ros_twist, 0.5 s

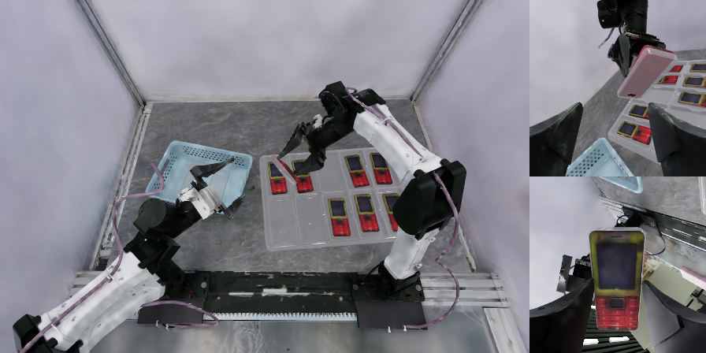R 274 -24 256, -17 77 -62, -49 -61 -62, 55. L 206 99 303, 56 -80 22, -69 -59 -41, 80. Camera -111 18 857, 50 3 -87, 1 -100 -3

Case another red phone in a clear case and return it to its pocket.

right_twist: {linear: {x: 0.052, y: -0.042, z: -0.083}, angular: {x: -0.28, y: -0.40, z: 0.04}}
right_gripper: {position: 0.040}
left_twist: {linear: {x: 0.041, y: 0.036, z: -0.049}, angular: {x: 0.11, y: 0.41, z: 0.26}}
left_gripper: {position: 0.081}
